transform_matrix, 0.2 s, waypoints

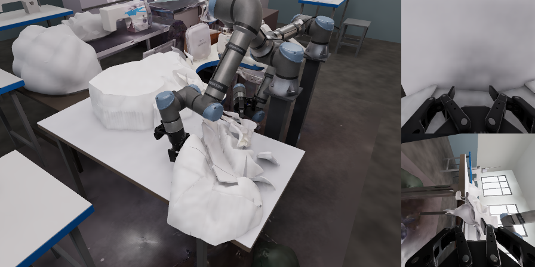R 143 472 -17, -50 86 -7, 1 9 100, 47. L 203 904 -18, -26 -4 -97, 12 -99 0, 88. Camera -351 1600 810, 44 -66 -61, -83 -56 1
right matrix: -0.865 0.007 -0.502 0.143 -0.499 0.090 0.862 0.472 0.052 0.996 -0.074 -0.017; gripper: 0.047
left matrix: 0.958 0.123 -0.260 0.203 0.117 -0.992 -0.035 0.904 -0.262 0.003 -0.965 -0.018; gripper: 0.088

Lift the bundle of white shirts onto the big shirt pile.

right matrix: -0.877 0.017 -0.480 0.151 -0.476 0.101 0.874 0.466 0.063 0.995 -0.081 -0.014; gripper: 0.008
left matrix: 0.947 0.192 -0.257 0.177 0.184 -0.981 -0.052 0.901 -0.262 0.002 -0.965 -0.016
